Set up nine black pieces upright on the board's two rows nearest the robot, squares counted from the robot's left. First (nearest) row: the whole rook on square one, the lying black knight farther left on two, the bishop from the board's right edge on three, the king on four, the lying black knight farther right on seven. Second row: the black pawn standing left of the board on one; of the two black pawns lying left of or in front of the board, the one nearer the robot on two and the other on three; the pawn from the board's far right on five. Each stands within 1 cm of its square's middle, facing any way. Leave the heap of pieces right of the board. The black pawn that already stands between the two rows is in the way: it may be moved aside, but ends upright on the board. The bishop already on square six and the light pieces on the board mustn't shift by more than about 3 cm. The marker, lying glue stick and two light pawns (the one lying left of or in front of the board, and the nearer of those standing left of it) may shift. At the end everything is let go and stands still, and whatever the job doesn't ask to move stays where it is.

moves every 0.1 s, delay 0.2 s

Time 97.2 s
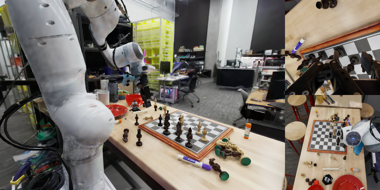C515 R506562424523589460479545587039e450455347

R454501480499458526500
R454503481500458526500
R455506482501458525500
R456509483502458525500
R461518484503459524500
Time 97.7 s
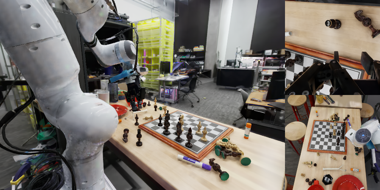C515 R491563418513592464426533558039e444455337

R464526486504460524500
R474538489504467520500
R483546491504474516500
R489545493503483512500
R491542495502488510500
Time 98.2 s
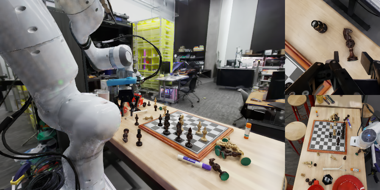C515 R480572414506595470402510514039e444455331

R492531497501493508500
R492522499501496507500
R493511501501498506500
R493505501501499505500
R493501502501499504500
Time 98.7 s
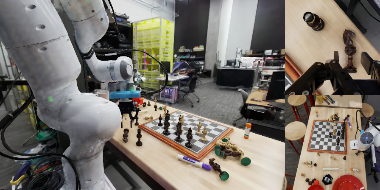C515 R479585411503596471400504501039e447454335

R493500502501499504500
R493500502501499504500
R493500502501499504500
R494500501501500504500
R496500501
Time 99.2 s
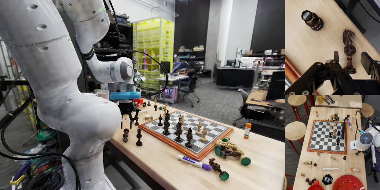C515 R479585411502596471400503501039e448454335

hold
hold
hold
hold
R500503499500500500513
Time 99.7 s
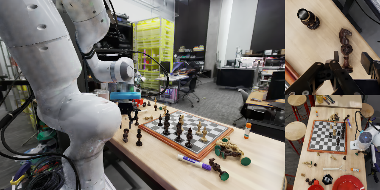C515 R477586412499596472400500501039e448454335

R500506498500500500513
R500514496500500500513
R500521494
R500525492
R500526492
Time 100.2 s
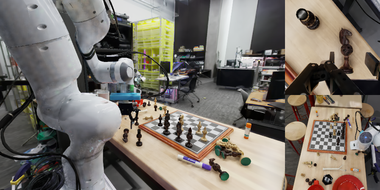C515 R477587411499596473400500501052e448454336

R501522493
R502518495
R503513496
R503509497
R504506498
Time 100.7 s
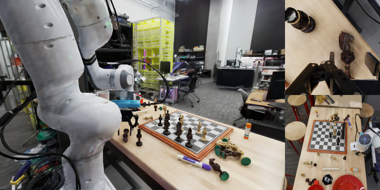C515 R477595409498596473400499501052e450454340

R504503498
R504503498
R504502498
R504502498
R504502498
R504502498
R504501499
R504501499
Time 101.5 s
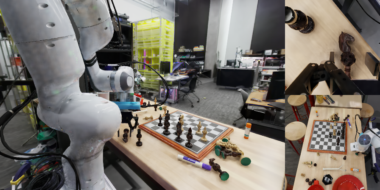C515 R476596409498596473400498501052e451454341

R503500500
hold
hold
hold
hold
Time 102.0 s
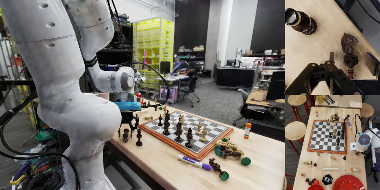C515 R478596408499596472400499501052e451454341

R499499501500499499460
R499499501500500499460
R500499501500500500460
R500499500500500500463
R501498500500500500475
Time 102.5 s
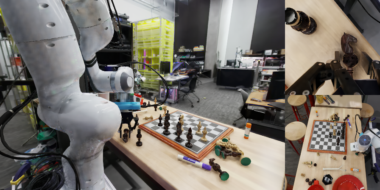C515 R477597408500596472400500501031e451454341

R500498500500500500475
R500494500500500500475
R500490500
R506476503501497501490
R511463505501494501490
R527446515503484502490
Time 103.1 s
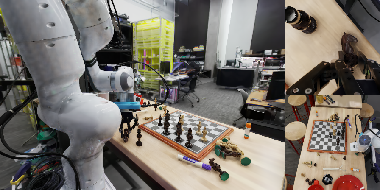C515 R477596409500596472400500501025e450454341

R542434522504475502490
R555432529505468502490
R561434533504465503490
R566447538503461503490
R569460542502457502490
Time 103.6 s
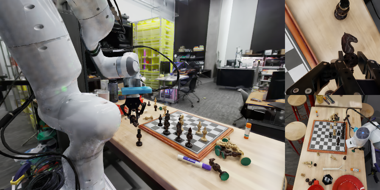C515 R491578418506597477403500476025e449454336

R573479547500455502490
R576495551499453501490
R578510555497453500490
R580519556497453499490
R578530555496454498490
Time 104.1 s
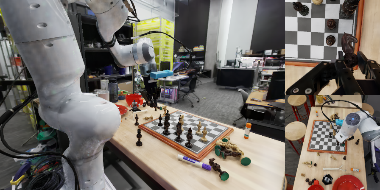C515 R518563433517598488430503428025e456454342

R576537554495456497490
R562543544495464497490
R549547536496471497490
R532544526497480498490
R520538518498486498490
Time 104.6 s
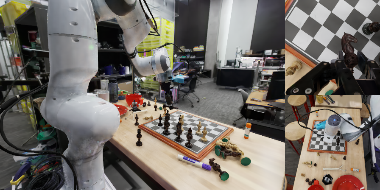C515 R545575450525597496477502403025e471459363

R512528511498491499490
R507520507499494499490
R505513504499496499490
R504510503499496499490
R504508502499497500490
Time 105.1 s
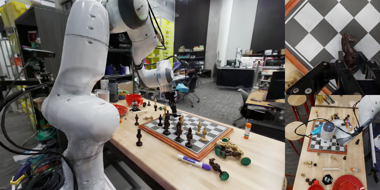C515 R552588455527596498490500400025e478465373

R504508502
R504505502
R504503502
R503502502
R503501502
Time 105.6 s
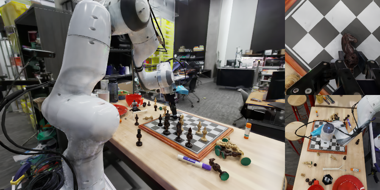C515 R552591455527596497491500400025e479466375

R503501502
R502501502
hold
hold
hold
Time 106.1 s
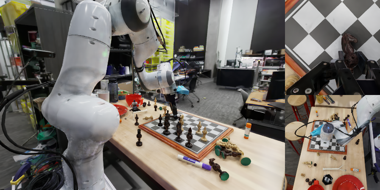C515 R553592456527596498493500400025e480466375

hold
hold
hold
hold
hold
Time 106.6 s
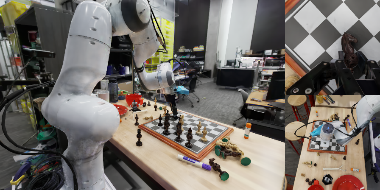C515 R553592456527596498493499400025e480467376

hold
hold
R499499499500501500524
R499499499501501500524
R499499499500500500524
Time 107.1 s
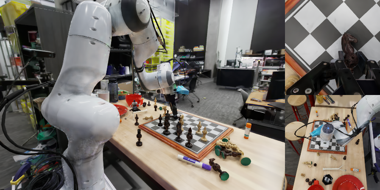C515 R553592456527596498493499400025e480467376

R499499499500500500517
R498494499500500500506
R497489499
R497478499501500507500
R497468499501500515500
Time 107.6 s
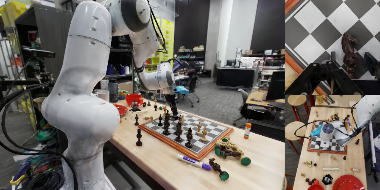C515 R553592456527596498493499400049e480467375

R499466497501500528500
R503469497502499537500
R507476499503499543500
R511484503504499545500
R513492508505499547500
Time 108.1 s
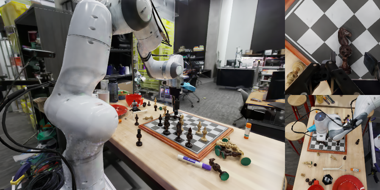C515 R551582455499600498492498400049e483467374

R513496512505499548500
R512502514505499546500
R511505514505499544500
R508510514505499531500
R506513512504499519500
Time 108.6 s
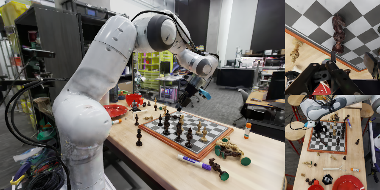C515 R553576453444583502493497400049e503483378

R503507510504500510500
R499497508503499505500
R499489505502500503500
R500487502502500502500
R500490501
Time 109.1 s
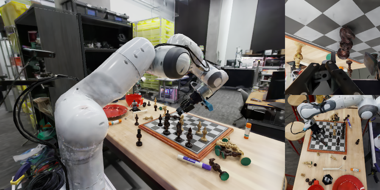C515 R554583455428570503494498400049e516502382

R499493500
R499494500
R500496499
R501498499
hold
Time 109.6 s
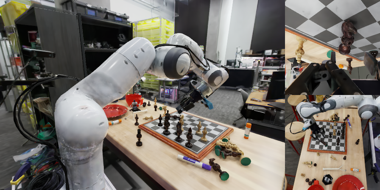C515 R554580456428569503495500400049e516502382

hold
hold
R499501502
R499501501
hold
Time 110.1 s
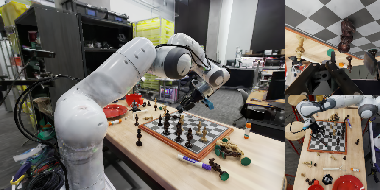C515 R554580456427568505494500400049e517502381

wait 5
R499503501
R497506501
R494514501
R491521501
R489525501
R488525500
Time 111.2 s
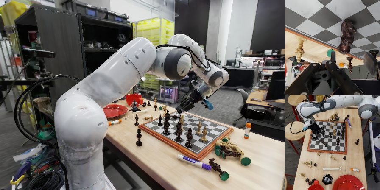C515 R553581456427568504494499400049e517502381

R490521499
R492516499
R495511498
R496507498
R497505498502499499500
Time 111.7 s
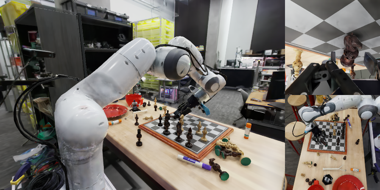C515 R550589457426567504492498400049e516502382

R498503498502498499500
R498502498503498499500
R499502499503498499500
R499502499503498499500
R498501498
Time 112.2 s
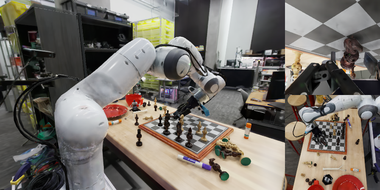C515 R550590457426567504493498400049e516502382

R498500498
R498499498
R499497498
R500497499
R500497499
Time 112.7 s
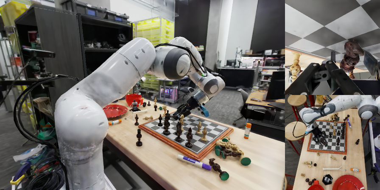C515 R550591456426568504494500400049e516502382

hold
hold
hold
hold
hold
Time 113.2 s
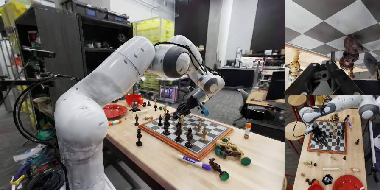C515 R549590456427568504494500400049e516501382

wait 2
R501501500500501500460
R501500500500501500460
R501500500500500500460
R500499500499500500467
R499499501499500500475
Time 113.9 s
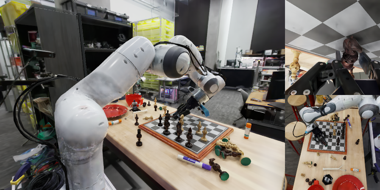C515 R550590456427568505494500400029e516501382

R499499501499500500475
R499495501499500500475
R499491501
R500476501499500499490
R499462501499500498490
R499441500499500493490
R498425499499500488490
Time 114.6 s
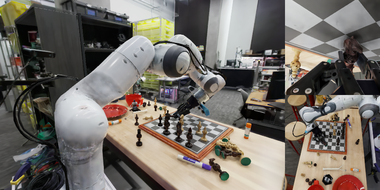C515 R550588456427569505494501400025e515499381

R488428489499500478490
R477437479498499470490
R466459468497499462490
R458474460496499459490
R453487453496499458490
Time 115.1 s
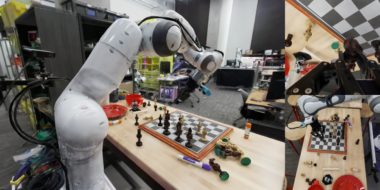C515 R550565458443582508494506400025e502481375

R453494449496499458490
R456498449497499458490
R458499452498498457490
R460499455499498457490
R461498458499498457490
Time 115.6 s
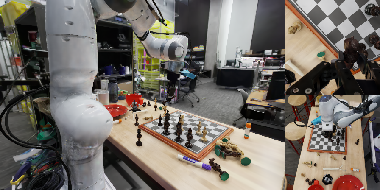C515 R536560446492600504498504400025e468458357

R463497461500498458490
R466496463500498458490
R474501468500498459490
R483506473500498460490
R495514482500498469490
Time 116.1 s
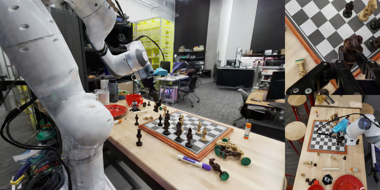C515 R521563433543590502502501400025e441455339

R502521491500498477490
R507516500501499487490
R508510506502499493490
R507501511502498496490
R504497513502498498490
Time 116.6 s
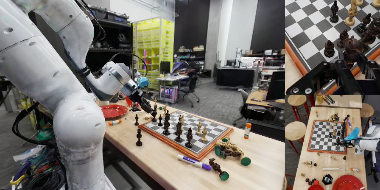C515 R516572425570572500503498400025e425460341

R502496514
R501496514
R501496514
R501496514
R501496513
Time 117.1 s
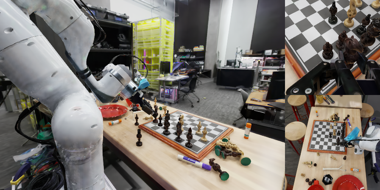C515 R518573424571570501503498400025e425460343

R501497510
R501499506
R501500503
hold
hold
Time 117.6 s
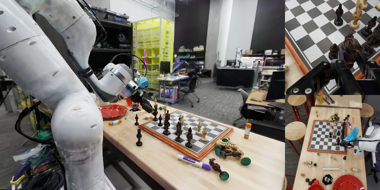C515 R518572428571570503505500400025e426459344

hold
R500499498
R500499498
R500499498
R500499498
R500499498
R500499498
R500499498
R500499498
R500499498
R500499498
R500499498
R500499498
R500502499
R500504499
R500512499
R501520500
R501525500
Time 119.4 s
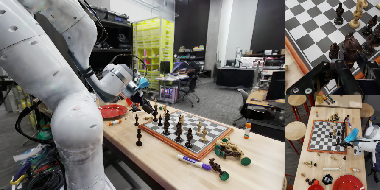C515 R518573427572570503505499400025e427459345

R500528503
R499526504500500504490
R498523506501500505490
R498518508501500505490
R498513510501499504490
